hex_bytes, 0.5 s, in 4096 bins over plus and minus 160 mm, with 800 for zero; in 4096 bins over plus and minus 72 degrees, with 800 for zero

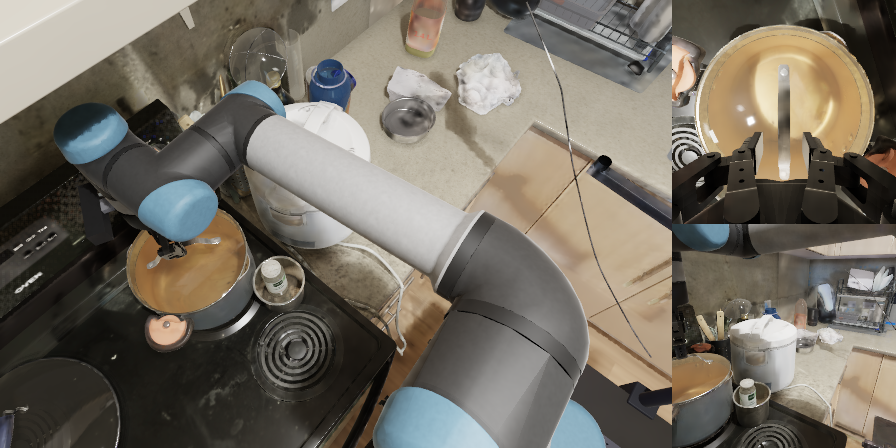R -282 663 319, 0 100 0, -39 0 92, 36. Camera 874, 0 88 47, 100 0 0

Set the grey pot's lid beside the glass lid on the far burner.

8027F6892800800804924
